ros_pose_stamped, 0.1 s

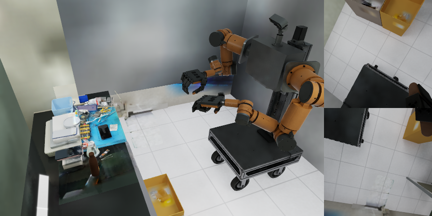R 552 -240 139, 15 7 -99, -88 46 -11, 34, tips -96 -77 145, -93 -110 148, -69 -127 146, -37 -91 42, -19 -109 35. L 526 25 121, -19 -1 -98, 94 -29 -18, 117, tips -95 58 161, -152 180 143, -129 203 139, -37 90 43, -18 109 36. Base. Head -15 42. Camera 1329 1226 1119, -29 -77 -56, -94 35 0
right_pose: {position: {x: 0.5517, y: -0.2401, z: 0.1388}, orientation: {x: -0.518, y: 0.851, z: -0.010, w: 0.085}}
right_gripper: {position: 0.0340}
right_thumb: {thumb_x: -0.0960, thumb_y: -0.0774, thumb_z: 0.1455}
right_index: {index_x: -0.0929, index_y: -0.1105, index_z: 0.1481}
right_middle: {middle_x: -0.0686, middle_y: -0.1273, middle_z: 0.1463}
right_ring: {ring_x: -0.0374, ring_y: -0.0905, ring_z: 0.0424}
right_little: {little_x: -0.0191, little_y: -0.1092, little_z: 0.0347}
left_pose: {position: {x: 0.5261, y: 0.0247, z: 0.1206}, orientation: {x: -0.799, y: -0.594, z: 0.082, w: 0.052}}
left_gripper: {position: 0.1168}
left_thumb: {thumb_x: -0.0950, thumb_y: 0.0577, thumb_z: 0.1611}
left_index: {index_x: -0.1520, index_y: 0.1804, index_z: 0.1428}
left_middle: {middle_x: -0.1290, middle_y: 0.2033, middle_z: 0.1388}
left_ring: {ring_x: -0.0366, ring_y: 0.0905, ring_z: 0.0434}
left_little: {little_x: -0.0179, little_y: 0.1090, little_z: 0.0360}
base: {forward: 0.0000, left: 0.0000, turn_left: 0.000}
head: {pan: -0.260, tilt: 0.731}

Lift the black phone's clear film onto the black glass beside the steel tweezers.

right_gripper: {position: 0.0335}
right_thumb: {thumb_x: -0.0961, thumb_y: -0.0766, thumb_z: 0.1463}
right_index: {index_x: -0.0930, index_y: -0.1106, index_z: 0.1479}
right_middle: {middle_x: -0.0689, middle_y: -0.1273, middle_z: 0.1457}
right_ring: {ring_x: -0.0376, ring_y: -0.0907, ring_z: 0.0423}
right_little: {little_x: -0.0192, little_y: -0.1093, little_z: 0.0346}
left_pose: {position: {x: 0.5260, y: 0.0249, z: 0.1206}, orientation: {x: -0.799, y: -0.594, z: 0.082, w: 0.052}}
left_gripper: {position: 0.1161}
left_thumb: {thumb_x: -0.0947, thumb_y: 0.0574, thumb_z: 0.1612}
left_index: {index_x: -0.1513, index_y: 0.1797, index_z: 0.1432}
left_middle: {middle_x: -0.1287, middle_y: 0.2029, middle_z: 0.1390}
left_ring: {ring_x: -0.0368, ring_y: 0.0906, ring_z: 0.0431}
left_little: {little_x: -0.0180, little_y: 0.1090, little_z: 0.0356}
base: {forward: 0.0080, left: -0.0054, turn_left: 0.007}
